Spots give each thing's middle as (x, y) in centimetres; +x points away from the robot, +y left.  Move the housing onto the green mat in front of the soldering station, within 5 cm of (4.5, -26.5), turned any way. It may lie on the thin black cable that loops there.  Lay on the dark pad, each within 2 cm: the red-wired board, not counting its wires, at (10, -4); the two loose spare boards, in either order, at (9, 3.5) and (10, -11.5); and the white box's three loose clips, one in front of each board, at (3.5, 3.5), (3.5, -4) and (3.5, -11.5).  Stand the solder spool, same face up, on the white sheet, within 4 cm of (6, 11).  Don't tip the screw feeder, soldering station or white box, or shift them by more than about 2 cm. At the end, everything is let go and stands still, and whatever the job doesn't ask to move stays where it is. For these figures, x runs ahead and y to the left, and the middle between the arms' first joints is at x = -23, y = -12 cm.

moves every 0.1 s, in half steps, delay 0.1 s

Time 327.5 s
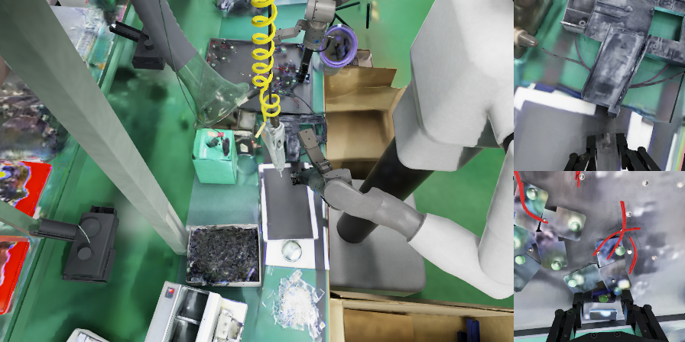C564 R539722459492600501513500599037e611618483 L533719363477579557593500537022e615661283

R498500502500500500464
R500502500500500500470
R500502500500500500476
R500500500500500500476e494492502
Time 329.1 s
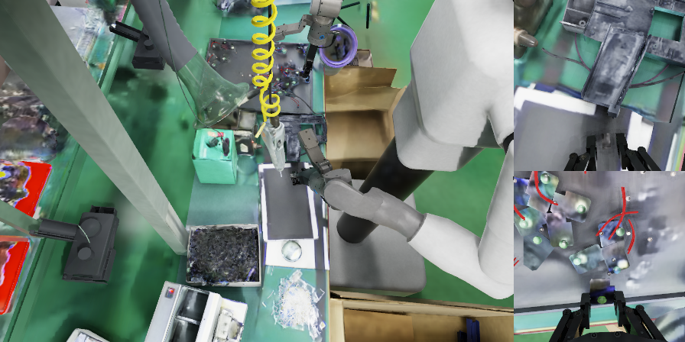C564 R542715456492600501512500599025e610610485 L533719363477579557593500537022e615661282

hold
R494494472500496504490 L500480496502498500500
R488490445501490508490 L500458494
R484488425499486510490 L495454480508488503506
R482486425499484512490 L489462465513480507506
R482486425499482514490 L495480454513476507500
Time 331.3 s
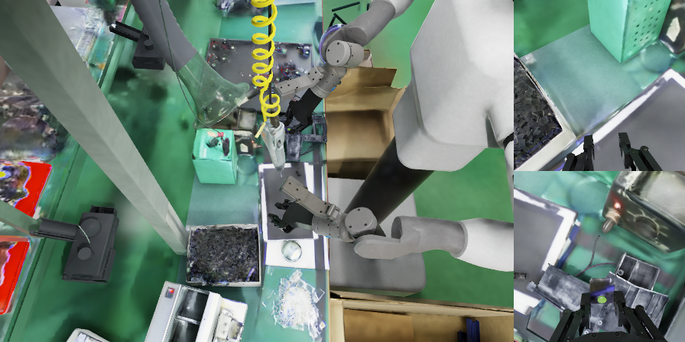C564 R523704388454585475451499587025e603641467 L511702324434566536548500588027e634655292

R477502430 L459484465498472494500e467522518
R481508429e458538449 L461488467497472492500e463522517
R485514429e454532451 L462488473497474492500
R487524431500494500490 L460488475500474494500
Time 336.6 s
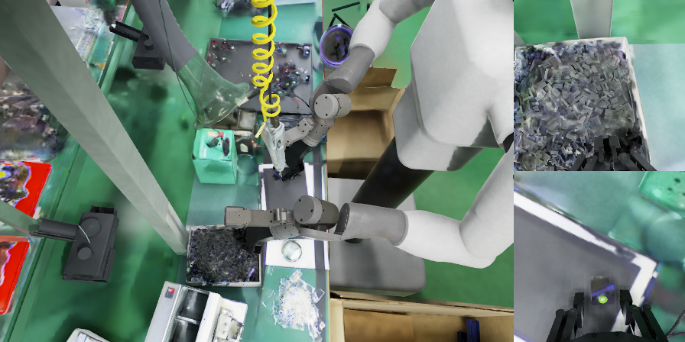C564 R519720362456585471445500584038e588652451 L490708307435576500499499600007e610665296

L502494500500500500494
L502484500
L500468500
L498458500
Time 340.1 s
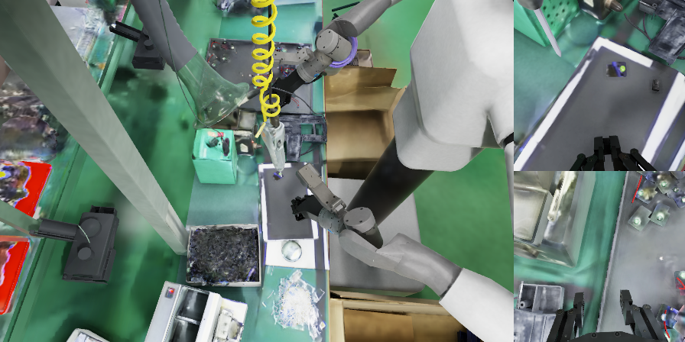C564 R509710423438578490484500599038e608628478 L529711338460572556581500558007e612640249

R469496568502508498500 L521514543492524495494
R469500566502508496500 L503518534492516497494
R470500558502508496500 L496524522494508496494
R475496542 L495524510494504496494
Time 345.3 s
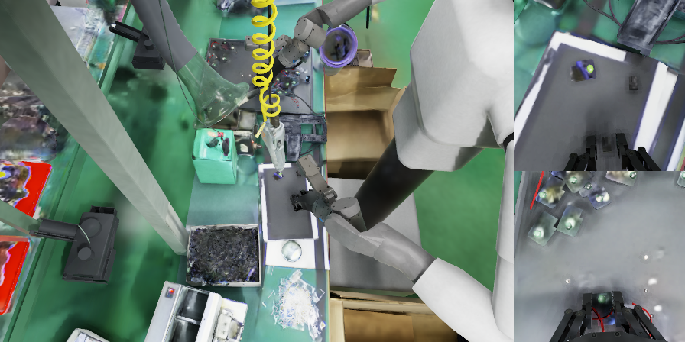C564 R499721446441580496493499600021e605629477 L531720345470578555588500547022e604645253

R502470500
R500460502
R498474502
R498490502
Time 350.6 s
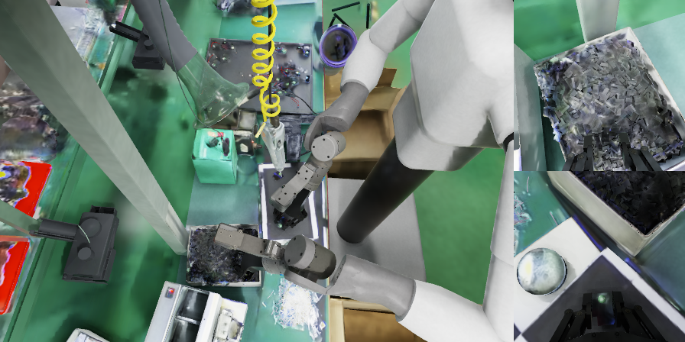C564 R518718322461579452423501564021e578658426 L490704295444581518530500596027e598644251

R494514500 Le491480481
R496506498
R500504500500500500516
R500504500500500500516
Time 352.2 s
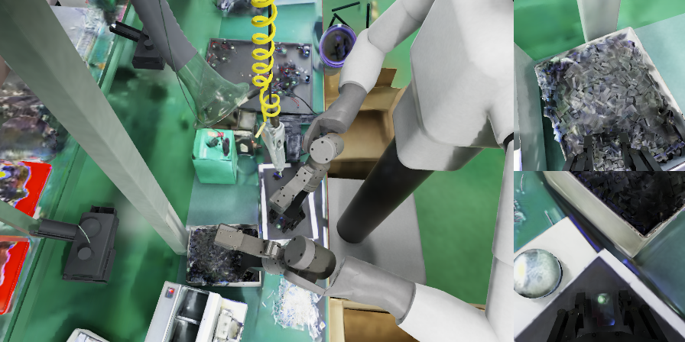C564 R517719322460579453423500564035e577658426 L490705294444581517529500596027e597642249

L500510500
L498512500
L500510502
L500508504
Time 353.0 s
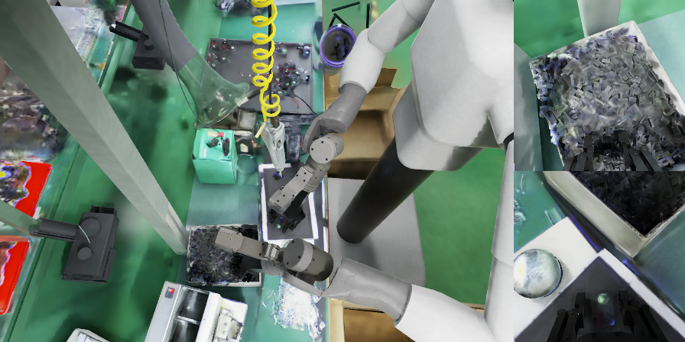C564 R517719322460579453423500564035e577658426 L489708294443580518529500596027e596641248

L502514500
L500500500
L500500500500500500500
hold
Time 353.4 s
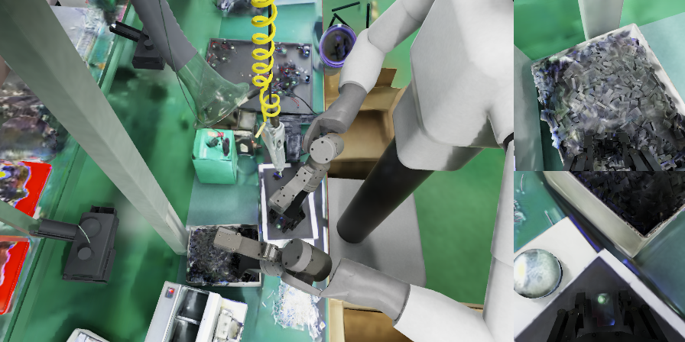C564 R517719322460579453423500564035e577658426 L488708294443580517529500596027e596641248

hold
L502504502500500500487
L502506502500500500487
L502506502500500500477
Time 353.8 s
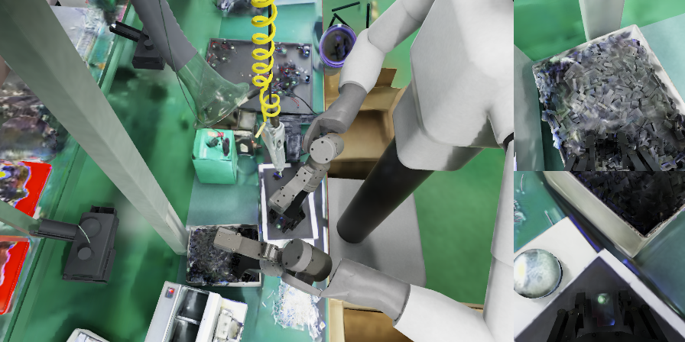C564 R517719322460579453423500564035e577658426 L488708294442580517529500596020e596641248

L502506500500500500484
L500504502500500500493
L502504502500500500493
L502494502500500498493
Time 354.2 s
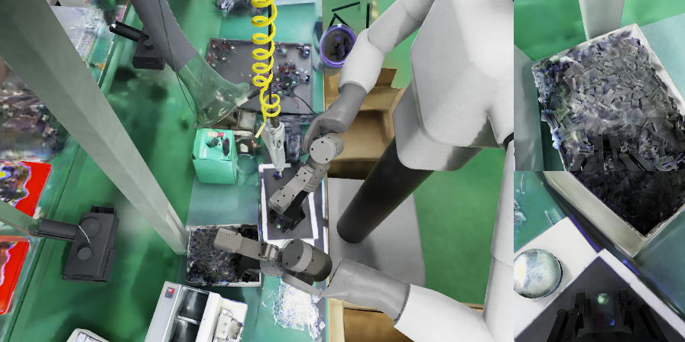C564 R517719322460579453423500564035e577658426 L488708294442580517529501596008e596641249

L502484502
L500468500
L494456498
L496470498
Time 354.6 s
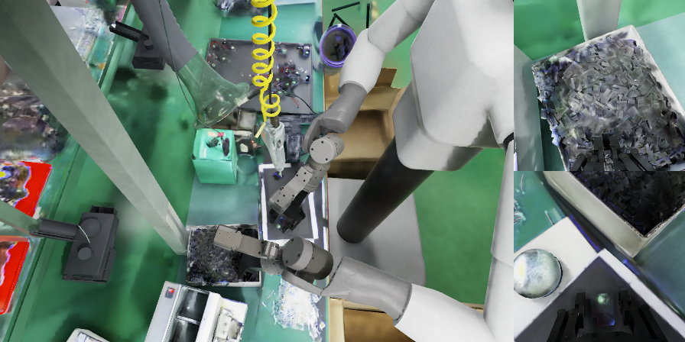C564 R517719322460579453423500564035e577658426 L489704294443581517529500596008e596641248

L496488500
L498496498
L500498498
L500498498
L498496500
L498496500
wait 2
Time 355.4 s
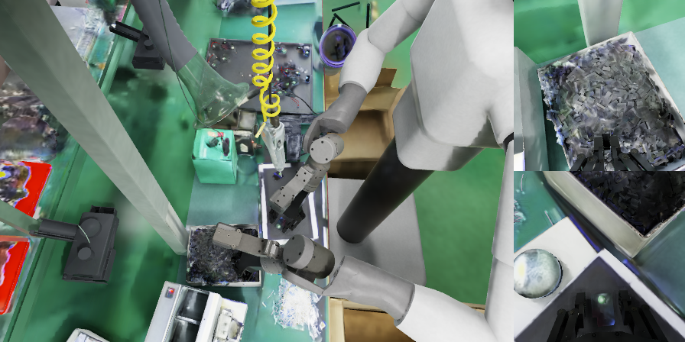C564 R517719322460579453423500564035e577658426 L488703294443580517529500596007e596640248

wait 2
R506476506 L519496513500504502493
R511448509 L538492525500508502493
R522444522496502502523 L550494530500510500493
R535456536494504504523 L548494530500508500494
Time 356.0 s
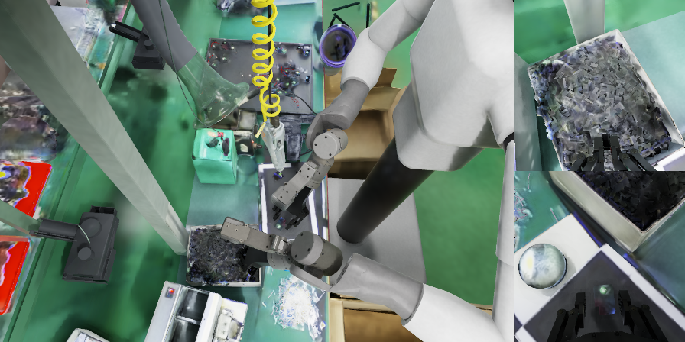C564 R519714324461579453423500564039e579658428 L493701298443580519533500595007e599639247

R546478551498504502515 L548496530500508500493
R546482551498504502500 L551498532500508498494
R538486555498504502500 L550506530500506498494
R534484558496504504500 L549510532500506500494
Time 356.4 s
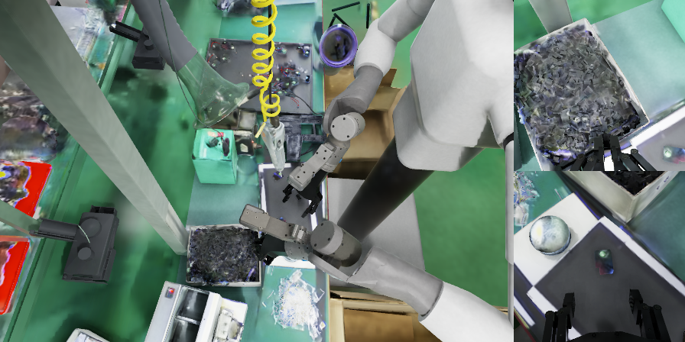C564 R530711335459578452425500566057e589657440 L503700305444580523538500593007e604636245

R523480562496506504500 L549518532500510500494
R517482567498506502500 L551522534500514498494
R507480568 L551526532500516498494
R503480568500504502500 L549528534500520498494
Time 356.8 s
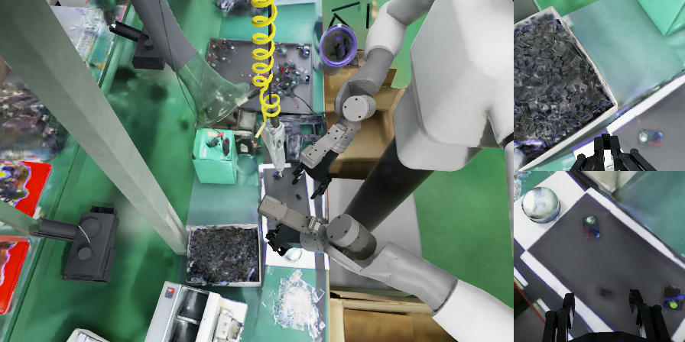C564 R534709346457577453427500568057e595654451 L511703310445579526544501590007e607634244

R497480568 L549528534500520496494
R495480569498504502500 L549526532500520498494
R491482571 L549524534500520498494
R493484571 L551524534500518498494
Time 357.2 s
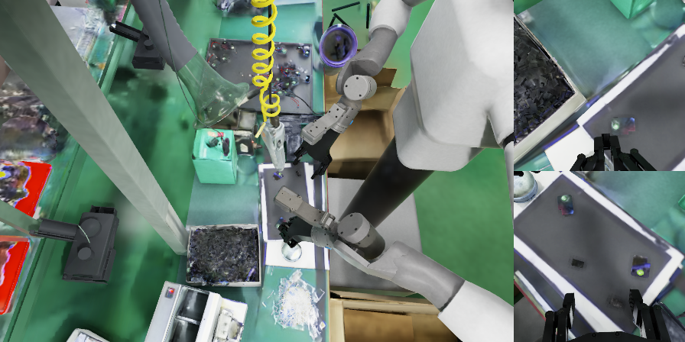C564 R535706360456577454428500569057e599646463 L519707317449579534556501583007e607631242

R491486571500502502500 L547524535500516500494
R489486571 L549530532500516498494
R489488569500502502500 L540538525502512498494
R489490571500504502500 L527542518500508498494
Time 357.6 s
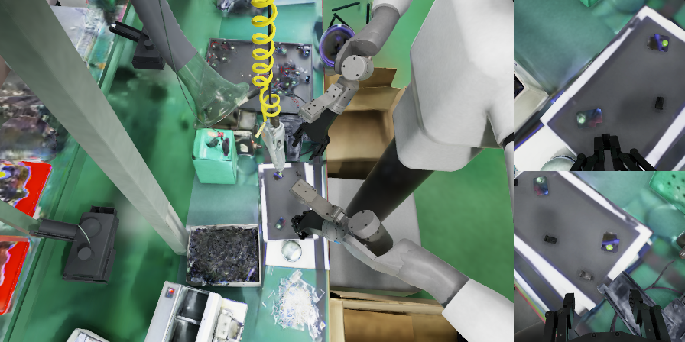C564 R534705376455577454429500570057e602633474 L528713324454579540566501575007e607630242

R489492571 L515540509
R489494571502504502500 L506536506
R489496571502506502500e520450525 L502522502500500500516
R489498569e520452523 L502510502500500500516
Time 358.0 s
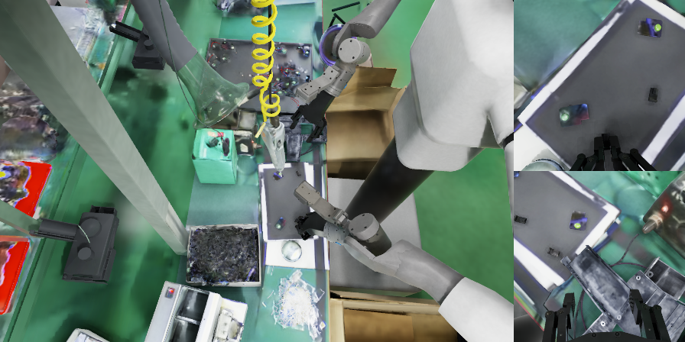C564 R533705390454577456431500572057e605622481 L530719325455580540567501574009e608633243

R489502571500506500500 L500502502500500500513
R487502573502508500500
R489502571502508500500
R489502571502508502500
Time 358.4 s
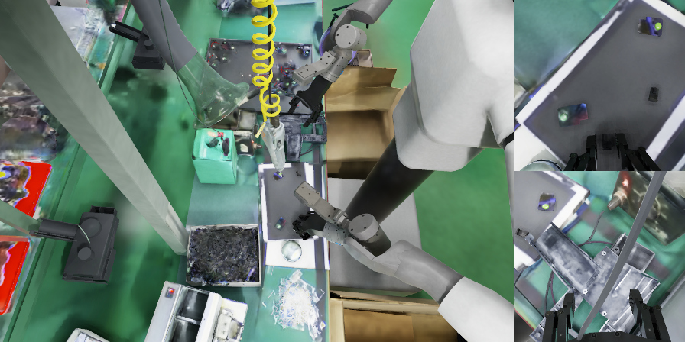C564 R532706405453578458434501575057e607612485 L530719325454579540567501574022e608633243

R489504571502508502500
R489506571502508500500
R487508571502508500500
R487508569502508502500
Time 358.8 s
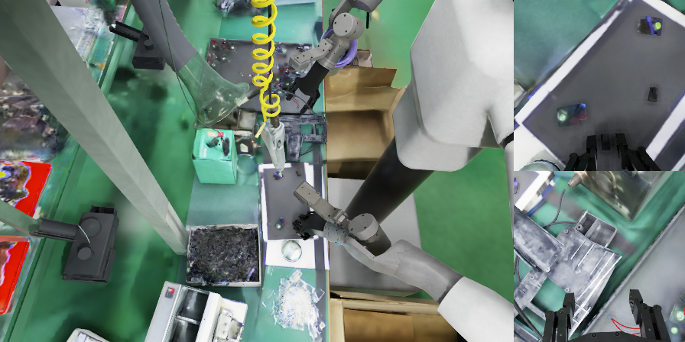C564 R530708419451578462439501579057e607604487 L530720325455580540567501574022e608633244

R489512567502510502500
R490512559500508500500
R491508541500506500500
R492512531
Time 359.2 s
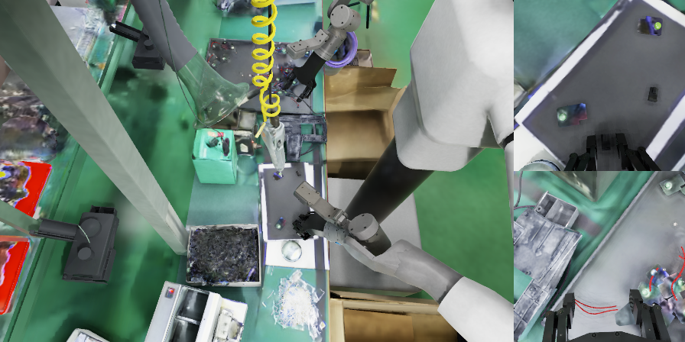C564 R529711431449579465443500582057e607600487 L530720325455580540567501574022e608633244

R492514523500504502500
R493514519
R495510512
R495508508500502500500
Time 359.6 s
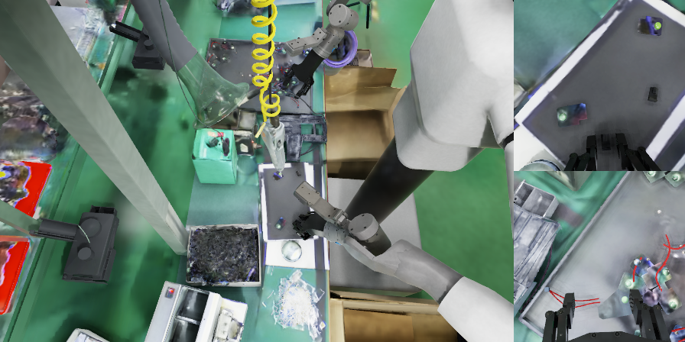C564 R528714436449579466445500584057e607601487 L530720325455580540567501574022e608633244

R494506506
R496506506
R494504506500502500500
R494504504
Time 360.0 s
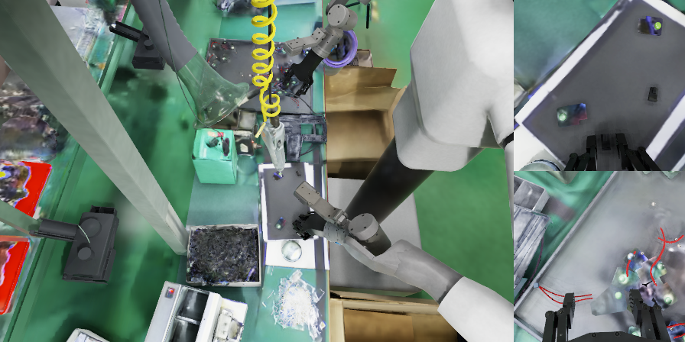C564 R528716438449580467446500584057e608602487 L530720325455580540567501574022e608633244

R494504504
R494500500
R494496496
R494494494
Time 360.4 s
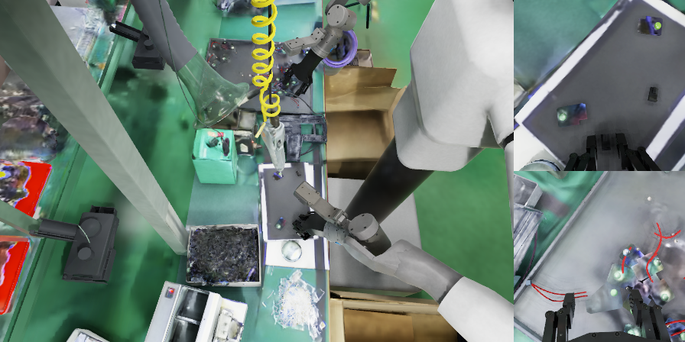C564 R528717439449580468447500585057e608602487 L530720325455580540567501574022e608633244

R494494494
R494494494
R494494494
R496496494
R496496496
R496498498
hold
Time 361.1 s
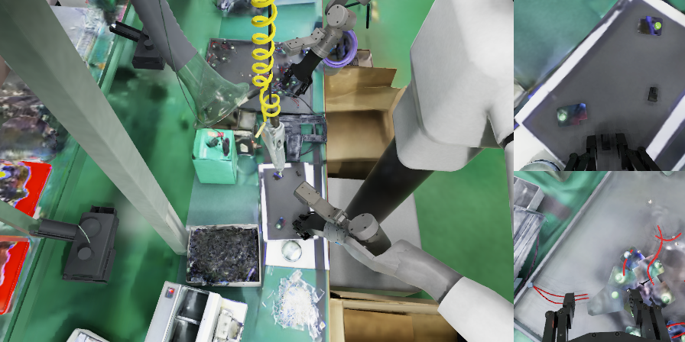C564 R528716438449579467446500584057e608603487 L530720325455580540567501574022e608633244

hold
hold
hold
R500500502500516502485
R500500502500532502485
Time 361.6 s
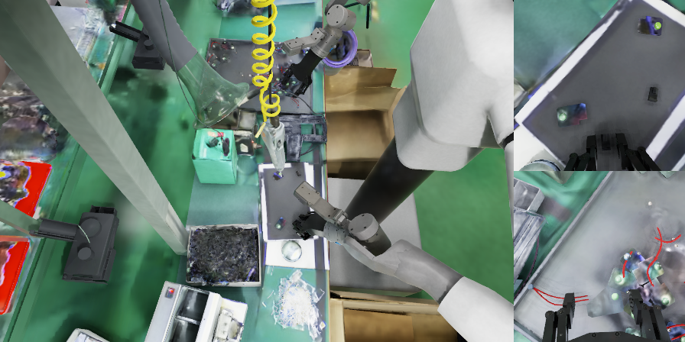C564 R526716439446579471451499587053e608603487 L530720325455580540567501574022e608633244

R510502493498534498489
R511504491498534498500
R508502493498534500500
R508502493498534498500
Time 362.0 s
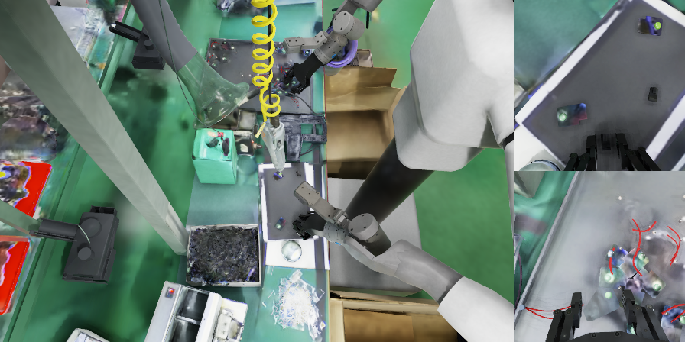C564 R527716440439578485475499597042e609606486 L530720325455580540567501574022e608633244

R508504495498534498500
R506502494498534500500
R506502494498536500500
R504500494498536500500
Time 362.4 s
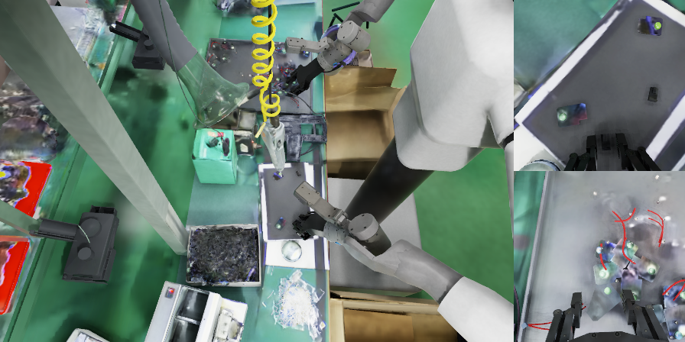C564 R527716440438578499497499600042e610611485 L530720325455580540567501574022e608633244

R504500494498536500500
R506500494498534500500
R506500494498534500500
R506500496498536500500e520558468
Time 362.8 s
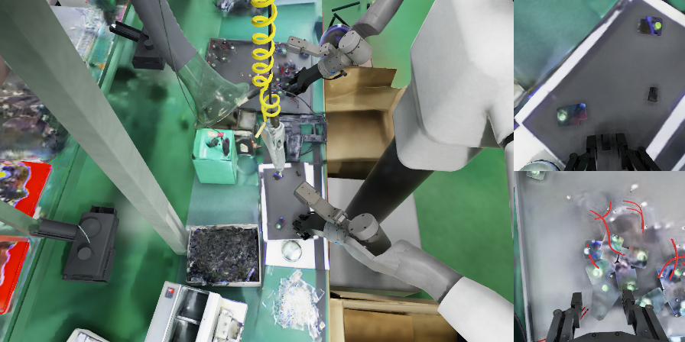C564 R528716440440578517526499597042e613622481 L530720325455580540567501574022e608633244

R506500494498536502500e519562464
R508502493498536500500
R508504495498536500500
R502502498500536502500
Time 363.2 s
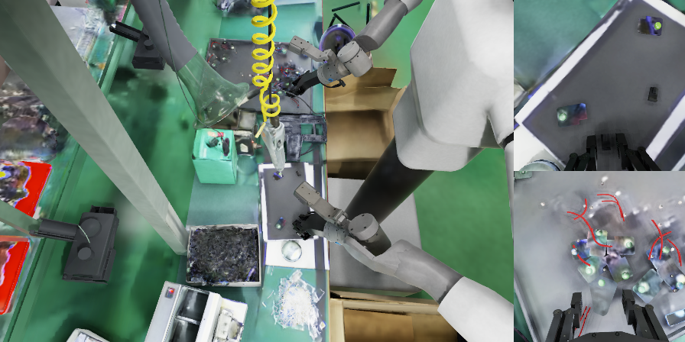C564 R529716440446578532550500586042e615632474 L530720325455580540567501574022e608633244

R502502498500520500500
R500502496
Re508504495
Re508504495
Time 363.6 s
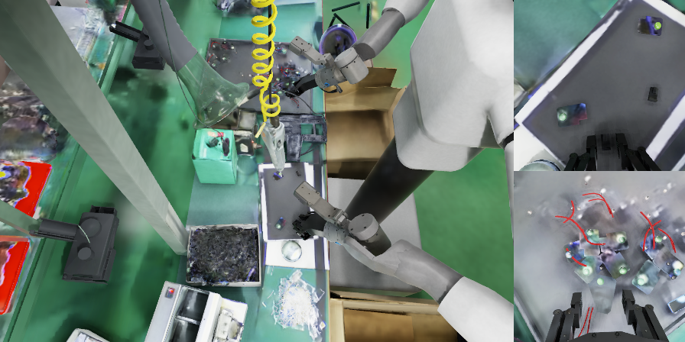C564 R529716440448577537558500582042e615637471 L530720325455580540567501574022e608633244

R504504498
hold
hold
hold
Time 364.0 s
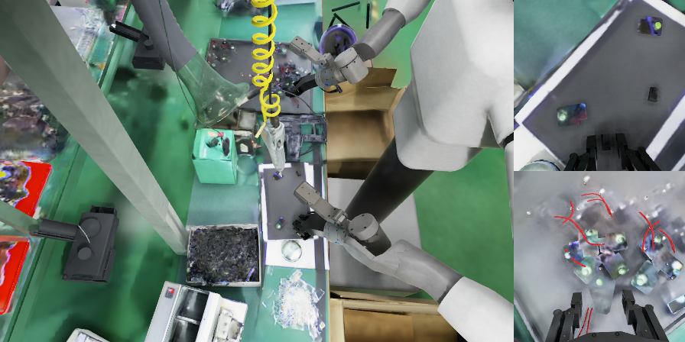C564 R529716440449578537558500582042e616637470 L530720325455580540567501574022e608633244

hold
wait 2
R500504502
R500510502500502500500
R500510502
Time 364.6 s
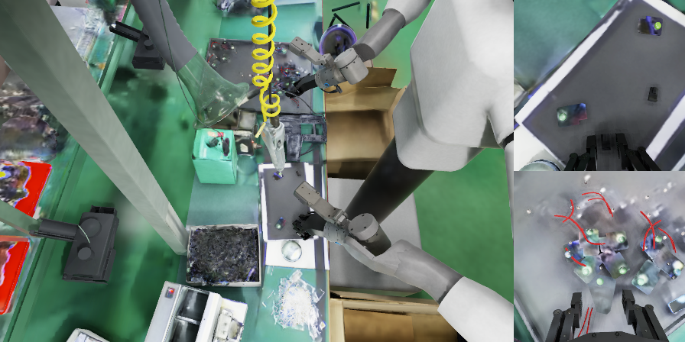C564 R530717440449578537558499582042e616638470 L530720325455580540567501574022e608633244

R498510502
R498510502500502502500
R498510502e513514485
R500510500e515514483
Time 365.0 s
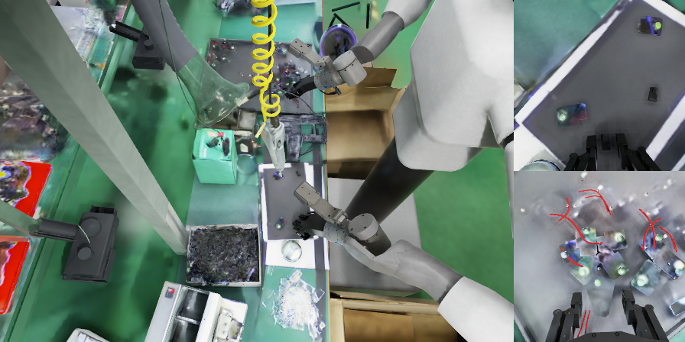C564 R529719440449577537558500581042e617639468 L530720325455580540567501574022e608633244

R502512500
R502510500
R500500500
hold
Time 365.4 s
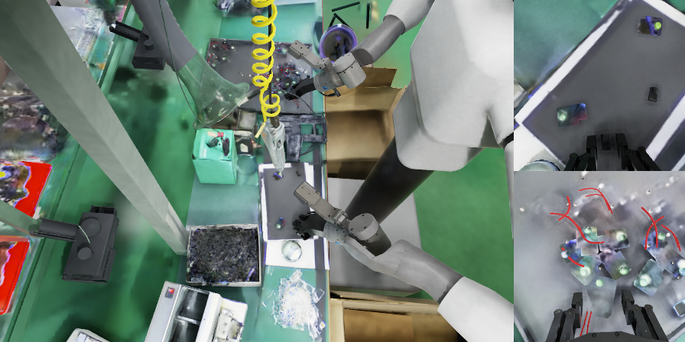C564 R529720440449577537559500581041e618640467 L530720325455580540567501574022e608633244

R502498500
hold
R502500500500500500487
R502502500500500500487
R502502500500500500463
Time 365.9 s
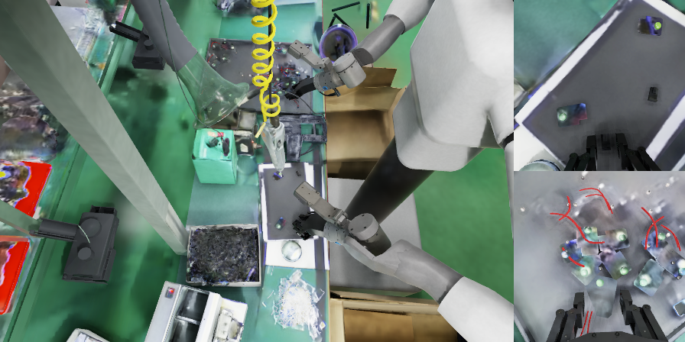C564 R529720440449577537559500581030e618640467 L530720325455580540567501574022e608633244

R500502500500500500470
R500502500500500500483e509506491
Re509506491
R508500497
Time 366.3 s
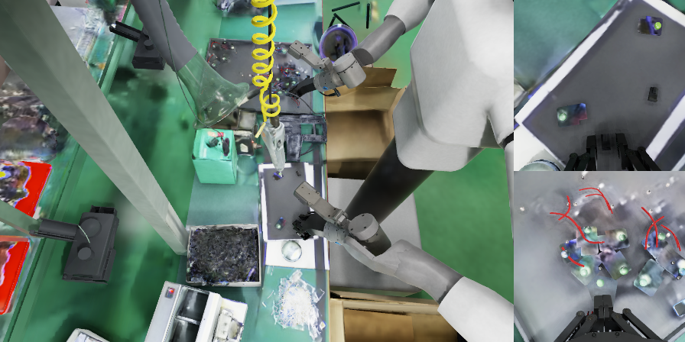C564 R529720440449577537559500581000e619641466 L530720325455580540567501574022e608633244

R514498497
R522498496
R524498496
R516488497e525500490
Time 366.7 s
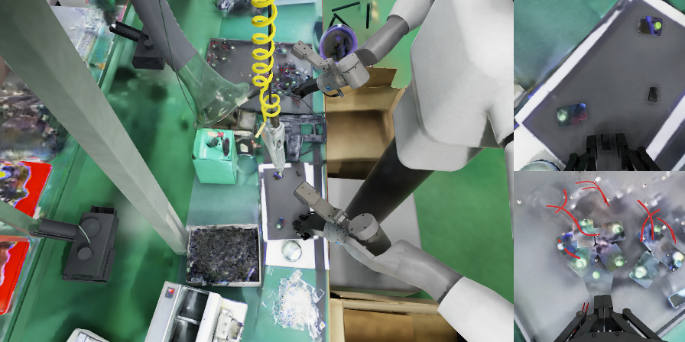C564 R533720440449577537559500581000e621640466 L530720325455580540567501574022e608633244

R508480495e525502488
R500468496
R492460497
R490472499
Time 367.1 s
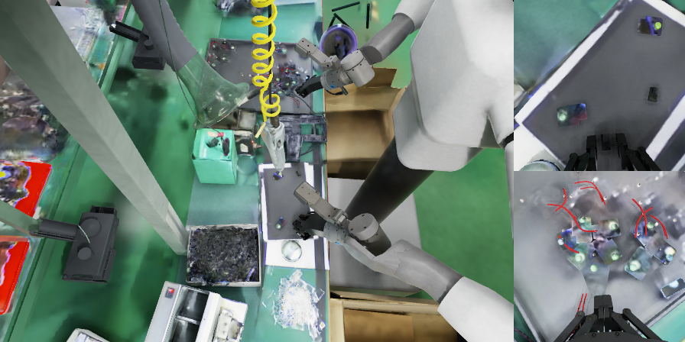C564 R534715439449578537559500581000e624640466 L530720325455580540567501574022e608633244

R494488500e509506491
Re511506489
hold
hold
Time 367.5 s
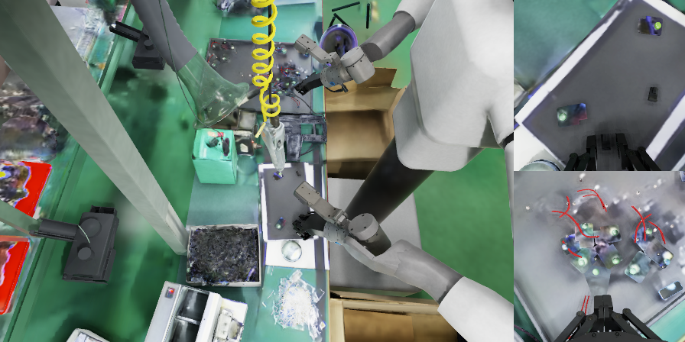C564 R533714439449577537559500581000e624640465 L530720325455580540567501574022e608633244

R498498498
hold
hold
hold
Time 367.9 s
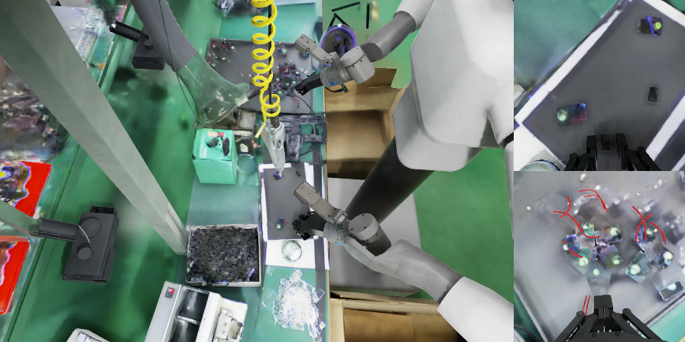C564 R533713439449577537559500581000e625640464 L530720325455580540567501574022e608633244

hold
R496502500500504500540
R492506499500508500540
R490506501500508500540
R490508501500508500529e509526465
R492508501502510500516e513530457
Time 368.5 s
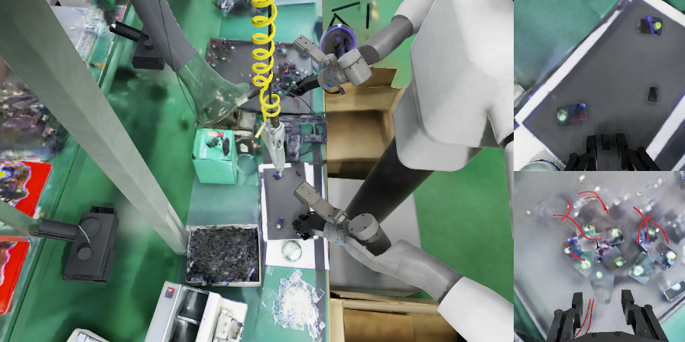C564 R531714438450577539562500578045e624643462 L530720325455580540567501574022e608633244

R496510500500510500507
R494510500500510500500
R490508505500512500500
R492508501500512500500e511526453
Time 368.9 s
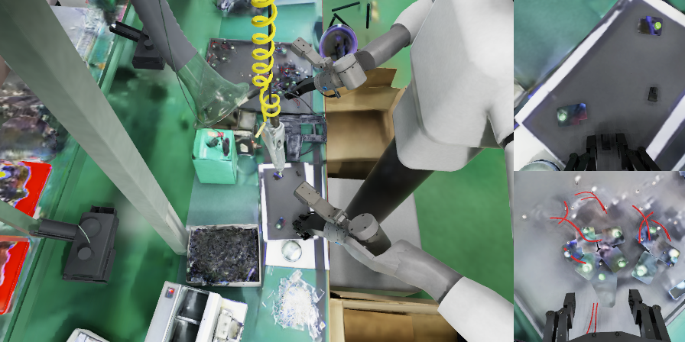C564 R530716438453577543568500574056e626648455 L530720325455580540567501574022e608633244

R494510500500506500500e519522452
R500516498
R500512504
R500512502
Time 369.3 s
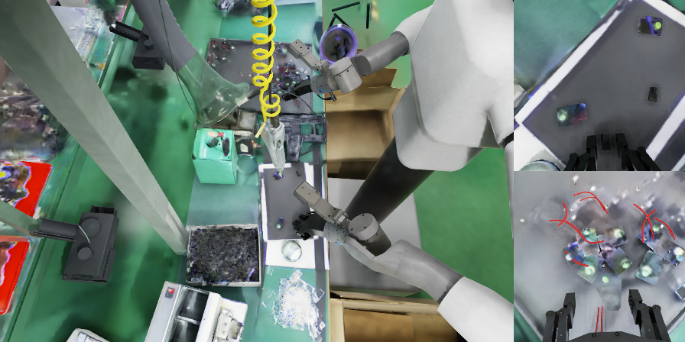C564 R529718438454577544569500572056e628651448 L530720325455580540567501574022e608633244

R498512502e515512465
R500512502e521514458
R508516501
R504514502
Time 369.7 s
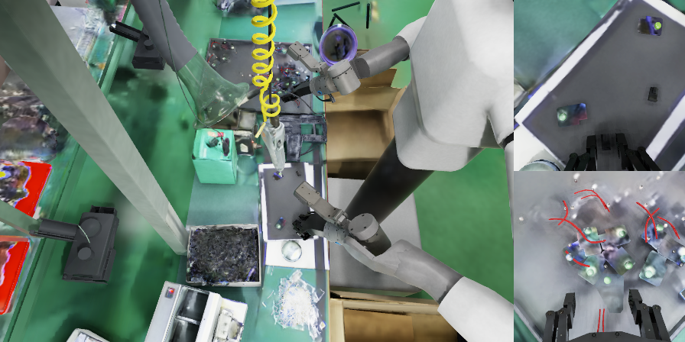C564 R528720438454577544569500572056e630653444 L530720325455580540567501574022e608633244

R500512502
R500510500e512508467
R500510500e515510461
R506516500
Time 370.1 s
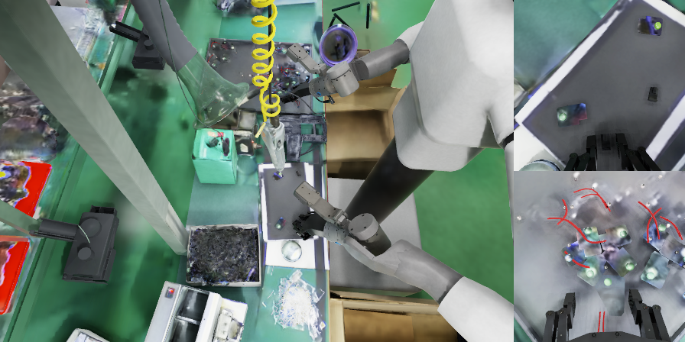C564 R528721438453577544569501572056e631654441 L530720325455580540567501574022e608633244

R506518502
R500500500500500500500
R500500500
hold
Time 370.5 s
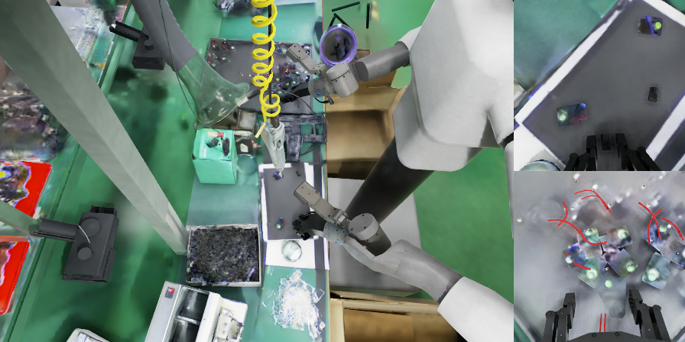C564 R527721438453576544569501572057e631654439 L530720325455580540567501574022e608633244

hold
R502502502500500500488
R502502502500500500488
R500504500500500500460
